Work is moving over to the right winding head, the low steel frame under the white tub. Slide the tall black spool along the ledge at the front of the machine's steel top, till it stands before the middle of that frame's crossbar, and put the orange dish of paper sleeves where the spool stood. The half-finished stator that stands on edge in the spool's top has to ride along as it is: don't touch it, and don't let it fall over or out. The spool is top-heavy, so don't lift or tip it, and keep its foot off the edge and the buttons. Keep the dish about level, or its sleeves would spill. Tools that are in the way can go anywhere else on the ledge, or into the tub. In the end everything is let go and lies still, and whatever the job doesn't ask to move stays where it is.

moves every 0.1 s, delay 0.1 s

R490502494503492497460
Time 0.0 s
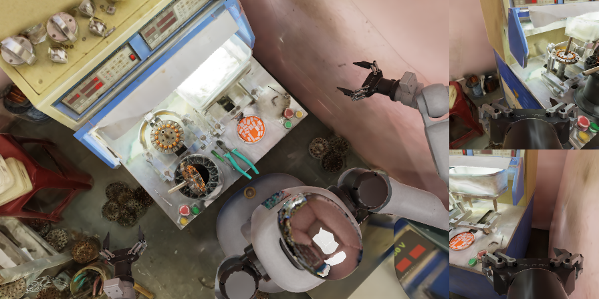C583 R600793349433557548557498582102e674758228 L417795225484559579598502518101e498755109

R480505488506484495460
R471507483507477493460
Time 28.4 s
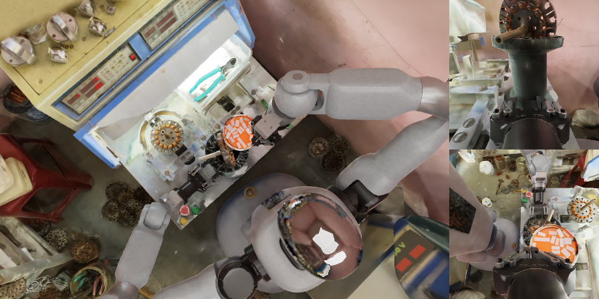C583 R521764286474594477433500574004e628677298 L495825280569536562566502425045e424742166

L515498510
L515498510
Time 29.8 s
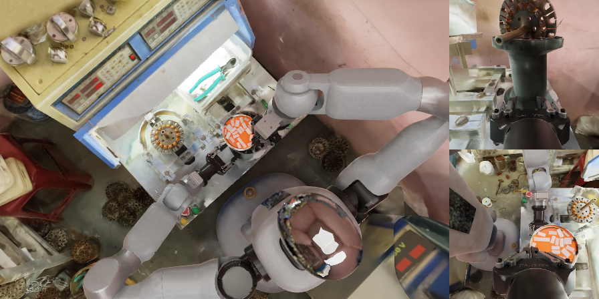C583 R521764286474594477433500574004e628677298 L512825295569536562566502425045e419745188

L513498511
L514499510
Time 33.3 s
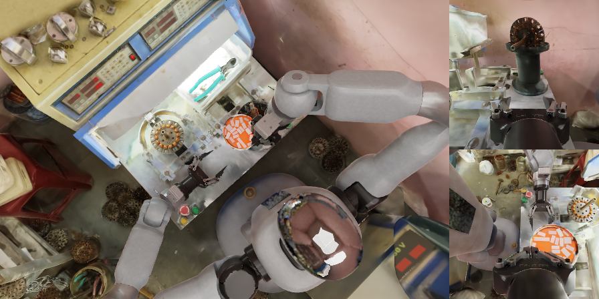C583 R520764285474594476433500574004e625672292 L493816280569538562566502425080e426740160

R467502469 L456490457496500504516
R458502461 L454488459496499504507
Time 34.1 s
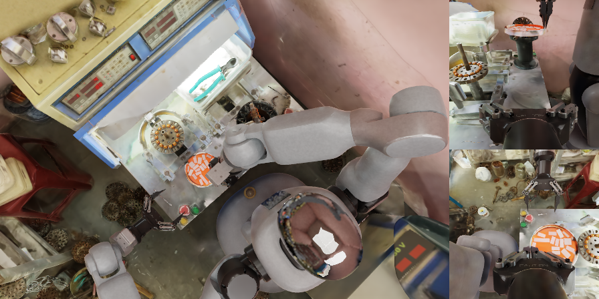C583 R490780259473594477433499574004e585661283 L456806245564553556565502424100e452752126

R498567494e453526538 L460491465497499503500e505492495
R500567497e454537549 L468494471497499502500e501488498
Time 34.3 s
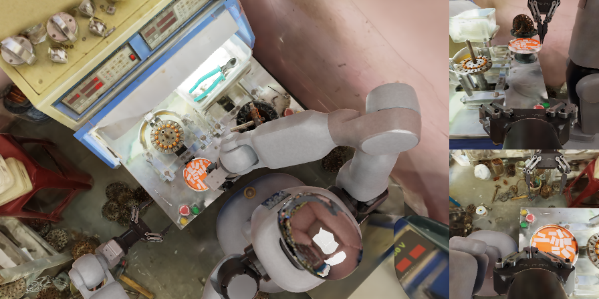C583 R488793257473594478433498574004e575664287 L446803237561556555565503424100e454752125

R500566492 L484497484497500501500
R500567492 L495500495
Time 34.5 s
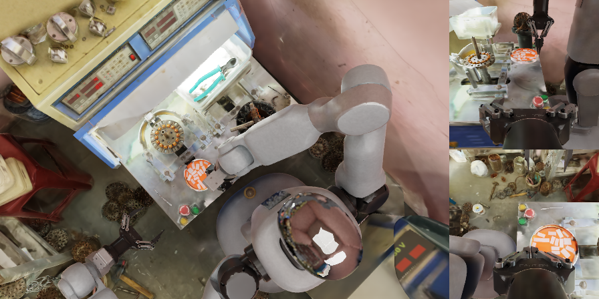C583 R487806256473594477433498574004e566672297 L441802232560558555566503425100e455750124

R502560498e461546532 L502502498
R501550500e473550536 L502502498
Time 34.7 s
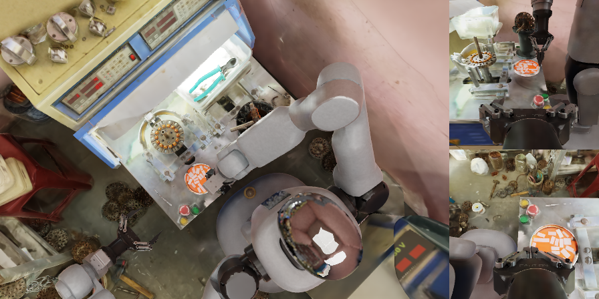C583 R487822255474594478432498573004e556683305 L440802232560558555566503425100e455750125

R499534498 L502502498e499488500
R501524499 L502502498e499486500
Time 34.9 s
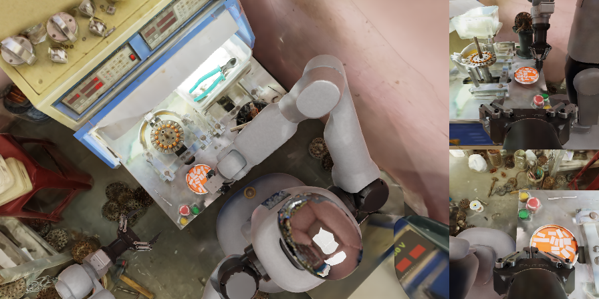C583 R487827255474594477433499574004e553689310 L440802231560558555566502425100e454749125

R501518503e496526518
R502516504e500529522
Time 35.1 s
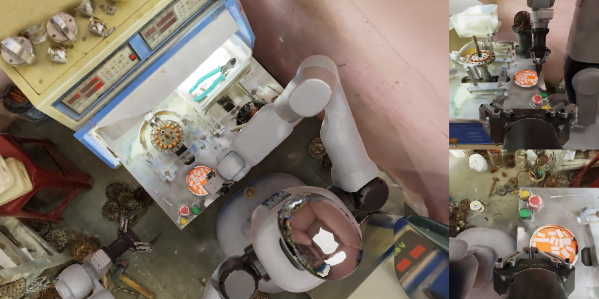C583 R487832255474594478432499574004e551696314 L440802231560559554566502425100e454747125

R500509499
R501504500
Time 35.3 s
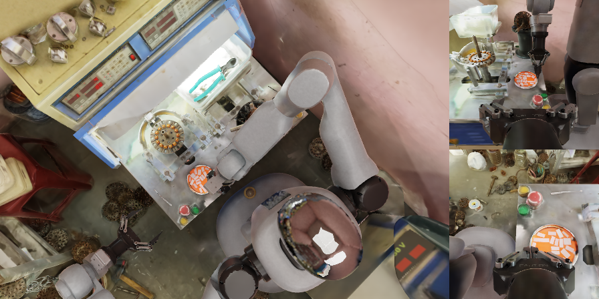C583 R487834254474594476433500574004e552700317 L440802231560559554566502425100e454747125

R500502502501501500514
R501503502501501499512
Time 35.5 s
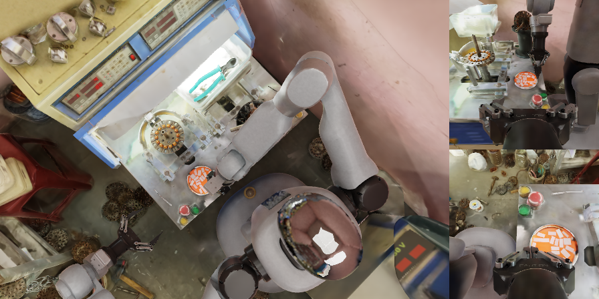C583 R486834255473594477433499574006e551700318 L440802231560559554566502425100e454746125

R502503501500500499509
R501502502
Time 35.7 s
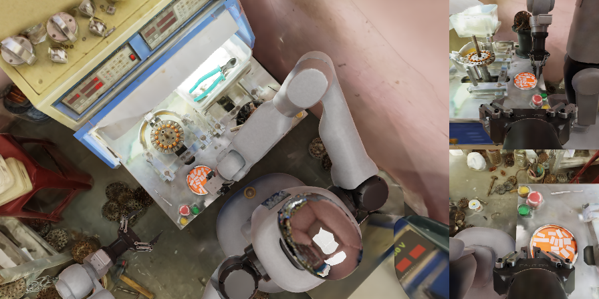C583 R487834254474594476433500574014e551700317 L440802231560559554566502425100e454746125

R501502503
hold
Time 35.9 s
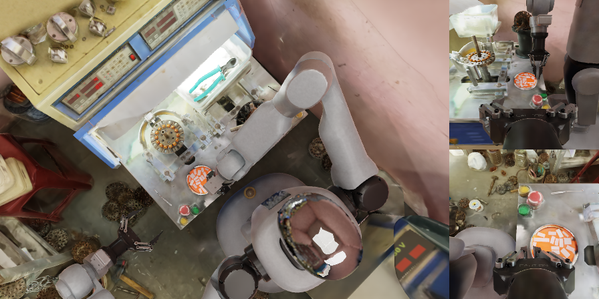C583 R487834255474594477433500574014e551700317 L440802231560559554566502425100e454746125

hold
hold
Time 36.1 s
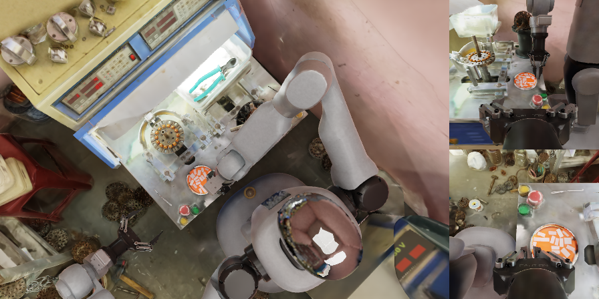C583 R487834255474594477433500574014e551699317 L440802231560559554566502425100e454746125

hold
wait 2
R501483501500500500540
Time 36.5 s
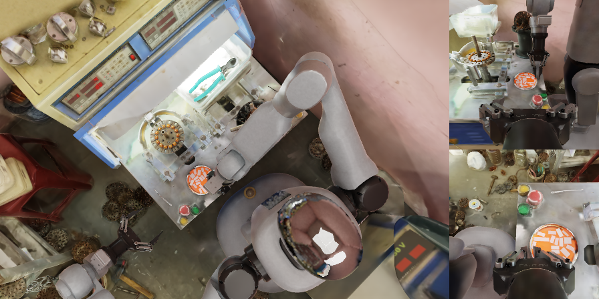C583 R487834255474594477433500574014e551699317 L440802231560559554566502425100e454746125

R501465501500500500540
R503446504500500501540
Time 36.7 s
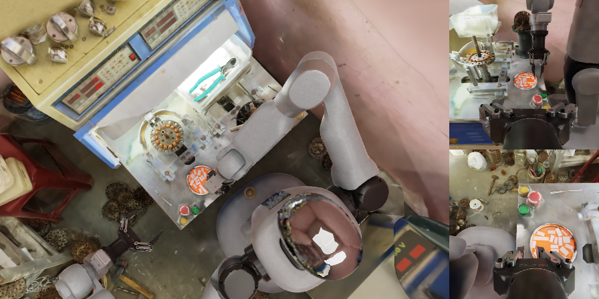C583 R487830255475594477433501575036e554696316 L440802231560559554566502425100e454746125

R508437507500500501525e548464494
R507443507501500501513e544466489
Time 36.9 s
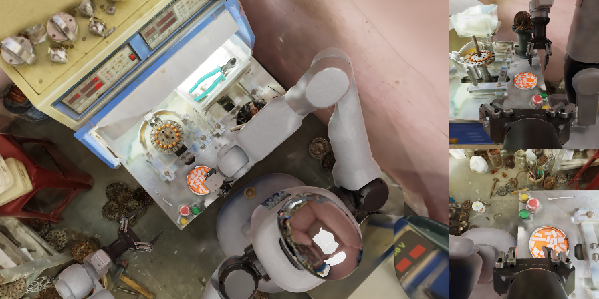C583 R489819256475594476434501575061e561689315 L440802231560559554566502425100e454746125

R506454505
R504476503
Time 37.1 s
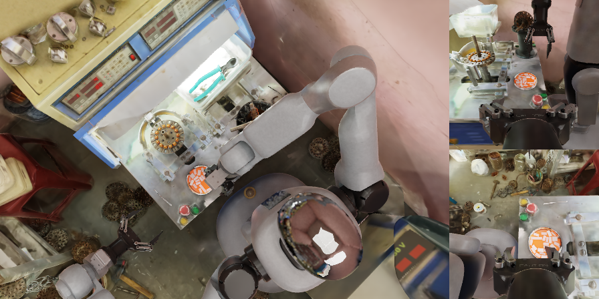C583 R490808258474594477434500575069e570683313 L440802231560559554566502425100e454746125

R500492501e506492493
R502500498e500495494
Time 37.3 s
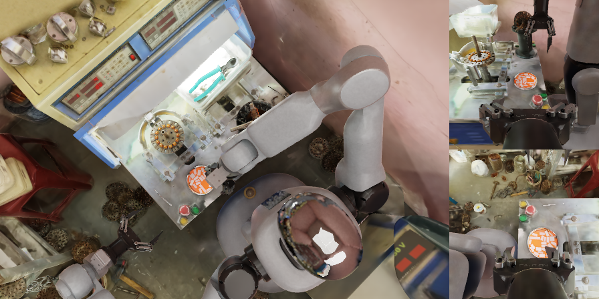C583 R490803258474594477434500575069e573680311 L440802231560559554566502425100e454746125

hold
hold
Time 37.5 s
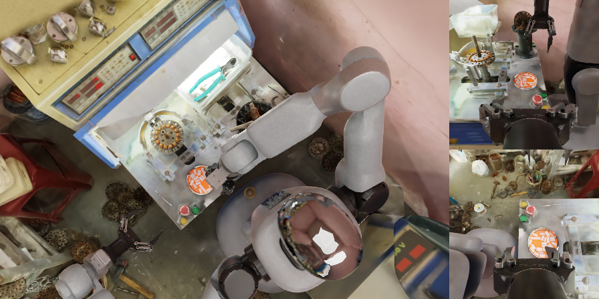C583 R490803258474594477434500575069e573680310 L440802231560559554566502425100e454746125

hold
hold
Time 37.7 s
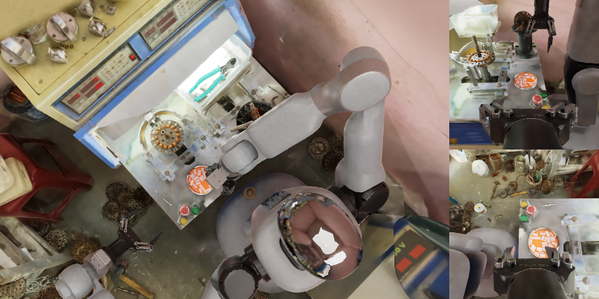C583 R490803258474594477434500575069e573680310 L440802231560559554566502425100e454746125

hold
hold
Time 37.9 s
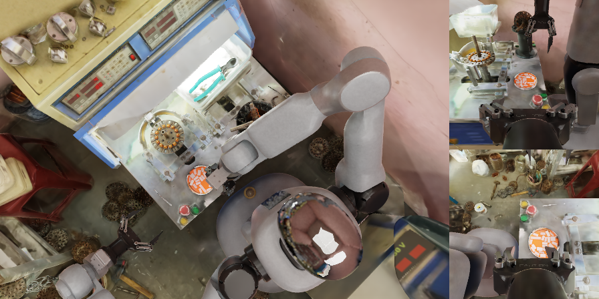C583 R490803258474594477434500575069e573680310 L440802231560559554566502425100e454746125

hold
hold
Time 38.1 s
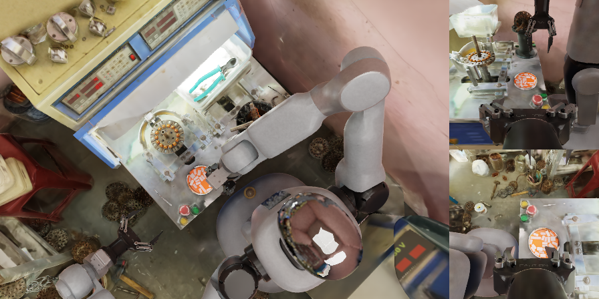C583 R491803258474594477434500575069e573680310 L440802231560559554566502425100e454746125

hold
hold
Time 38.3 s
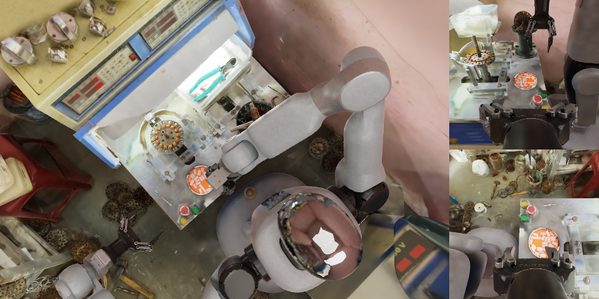C583 R491803258474594477434500575069e573680310 L440802231560559554566502425100e454746125

hold
hold
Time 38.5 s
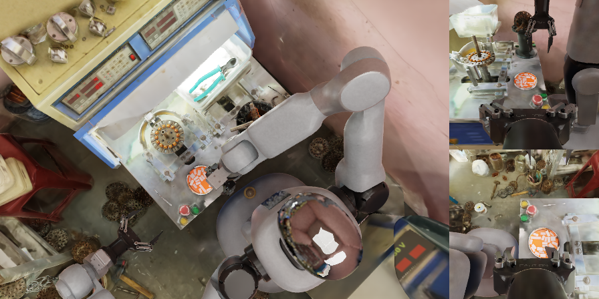C583 R491803258474594477434500575069e573680310 L440802231560559554566502425100e454746125

hold
hold
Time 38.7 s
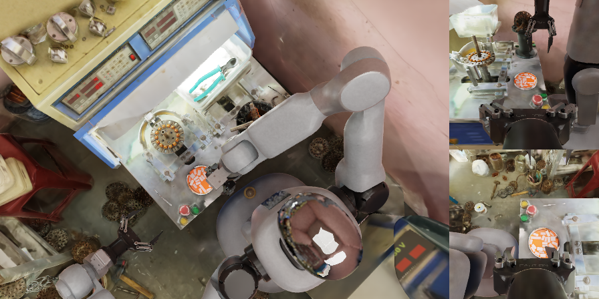C583 R491803258474594477434500575069e573680310 L440802231560559554566502425100e454746125

done
